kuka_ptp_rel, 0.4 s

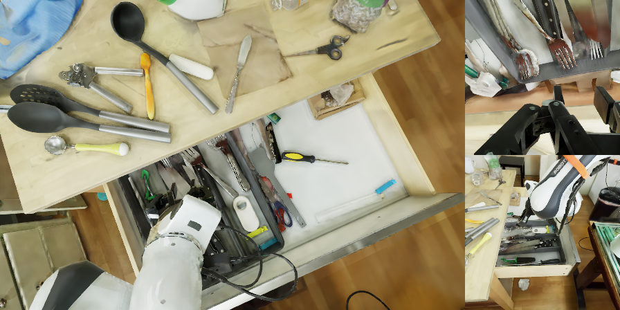R joints 6 15 -2 -137 60 189 -49, 593 -64 12, 53 -10 -84, 15 99 -2, 39. Camera 533 -155 622, 15 -5 -99, -32 -95 0

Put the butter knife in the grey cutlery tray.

PTP_REL {A1 20.75, A2 1.89, A3 -27.69, A4 3.52, A5 -14.41, A6 -7.84, A7 18.20}
GRIP(38.2)
